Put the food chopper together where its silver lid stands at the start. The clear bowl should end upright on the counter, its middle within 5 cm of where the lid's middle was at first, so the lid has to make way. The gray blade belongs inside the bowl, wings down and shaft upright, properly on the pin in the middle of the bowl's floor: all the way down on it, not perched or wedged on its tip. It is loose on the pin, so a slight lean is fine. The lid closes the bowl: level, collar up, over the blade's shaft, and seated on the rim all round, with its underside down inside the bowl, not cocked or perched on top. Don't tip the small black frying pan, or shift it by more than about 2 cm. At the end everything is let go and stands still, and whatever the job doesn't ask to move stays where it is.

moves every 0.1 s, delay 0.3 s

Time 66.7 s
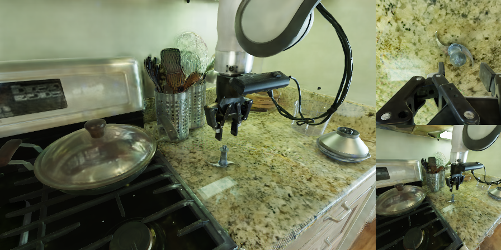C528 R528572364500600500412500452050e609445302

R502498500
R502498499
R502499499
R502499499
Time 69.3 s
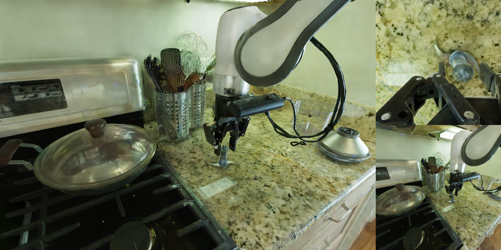C528 R528585364500600499412499452050e606450308

R500504500
R500502500
hold
hold
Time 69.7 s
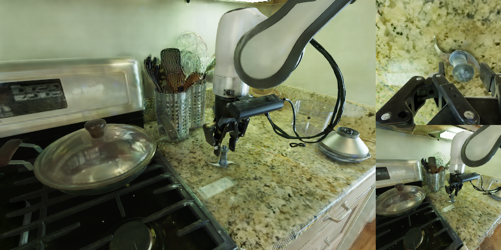C528 R528586364500600500412500453050e605451308

hold
hold
R500499500500500500460
R500499500500500500460
R500499500500500500460
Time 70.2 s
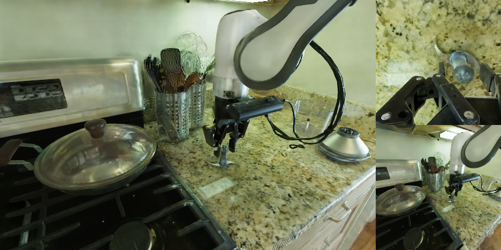C528 R528586364500600500412500453050e605451308

R500499500500500500463
R500499500500500500472
R500499500500500500473
R500499500500500500473
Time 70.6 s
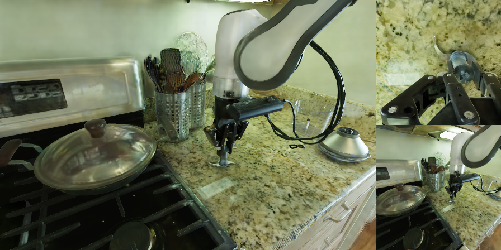C528 R528586364500600500412500453028e605451307

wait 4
R505483503
R509467505
R525454514
R541446520
R554444523497498499490
R561446522497498499490
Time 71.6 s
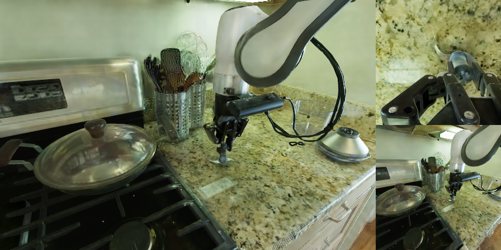C528 R529581367499600502411500454028e607449306

R557456517497498499490
R551464512497498500490
R545471509496497500490
R532481502496497500490
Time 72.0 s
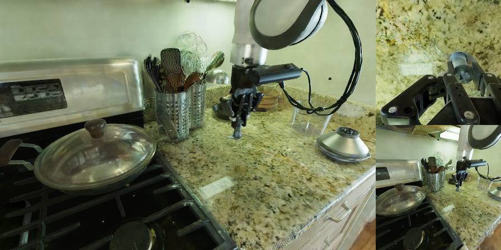C528 R543566378500600503411501455028e615443300

R532486504496497500490
R534488507496497500490
R540488511496498500490
R533490507497498501490
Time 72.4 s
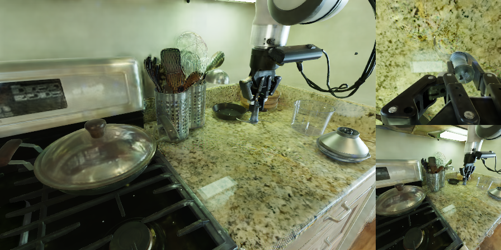C528 R553559383500600503411502455028e619440297

R534492509497498501490
R535495509497497501490
R539496512496497501490
R532497507496498501490
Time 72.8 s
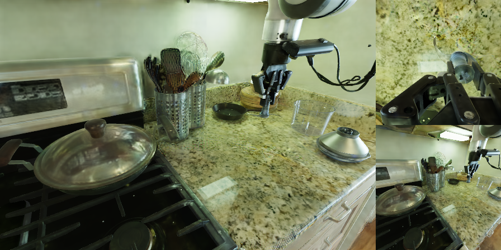C528 R564556389501600503411502455028e622439296

R533498509496498501490
R533498510496498501490
R537498514496497501490
R529497510496497502490
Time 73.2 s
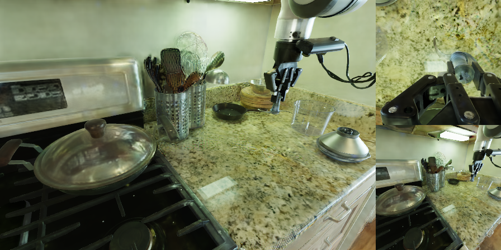C528 R575556394501600503411502455028e624439297

R530497513497497502490
R530498515497498502490
R534498519497498502490
R526499515496498502490
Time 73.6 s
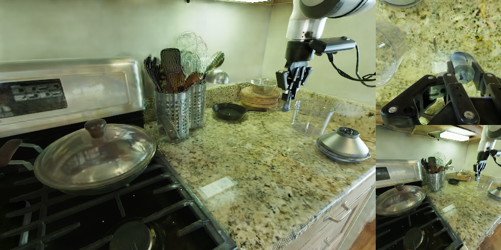C528 R584556398502600503411503454028e626439297

R527500517496497502490
R528501519496497502490
R533502523496497502490
R525503519496498503490
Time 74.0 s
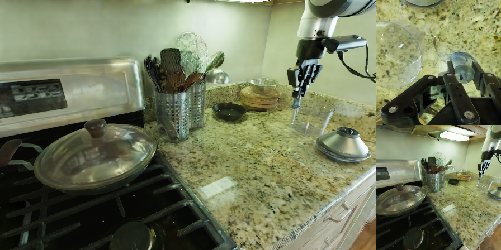C528 R596555404502600503411503455028e628439299

R527503520496498503490
R527503520496497503490
R527503521496497502490
R525502519496497502490
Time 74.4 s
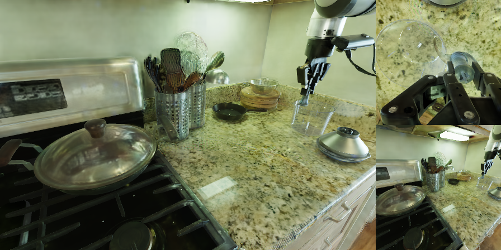C528 R604555409502600503411503455028e630440301

R521503517496498503490
R516503514496497503490
R512503512496497503490
R509502510496497503490
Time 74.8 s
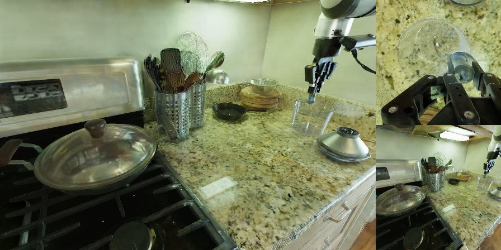C528 R615555415503600503411504455028e632441304

R507502509497498503490
R506502508497498503490
R505502507497498503490
R505502507497497503490
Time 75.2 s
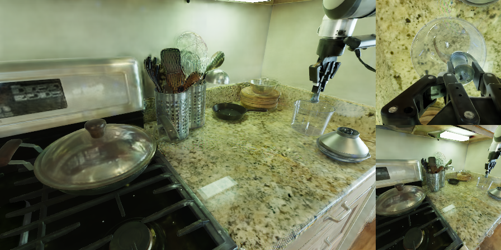C528 R619556417503600503411503454028e633442306

R505502506496497503490
R503502505496497503490
R501502503496498503490
R498503502497498503490
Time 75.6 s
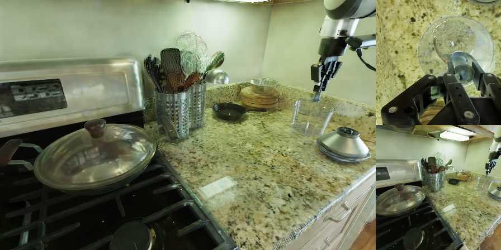C528 R621555419503600503411504454028e633443307

R497503502497498503490
R497502501497498503490
R497502501497498503490
R498502502497498503490
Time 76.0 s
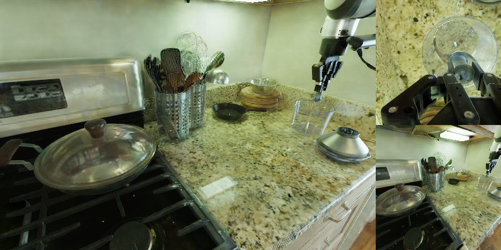C528 R622556420503600502411503454028e633444308

R499501502
R500501502
hold
hold
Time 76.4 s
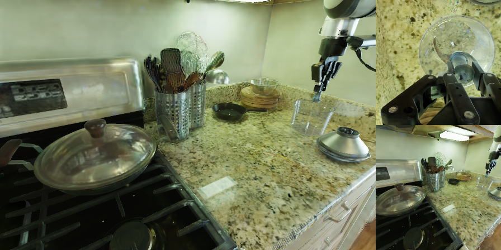C528 R621556420500600500412500453028e634444309

R498499499
R499499498
hold
hold
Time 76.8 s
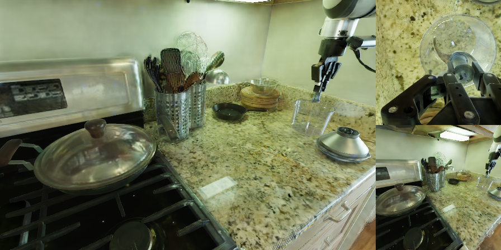C528 R622556420500600499412499452028e634445310

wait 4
R500511498
R500523498
R501533499
R500537501
R500536504
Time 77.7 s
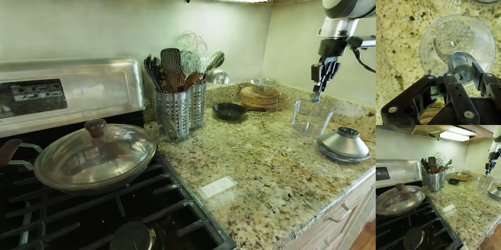C528 R621557420499600499412499452028e634445311

R500526505
R501521506503500499490
R501517506503500499490
R501515505504500499490
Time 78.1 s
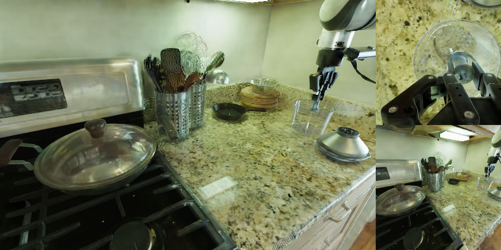C528 R621566419499600497412498452028e634447313

R501515504503500499490
R501515504503500499490
R501515504503500499490
R502516505503500499490
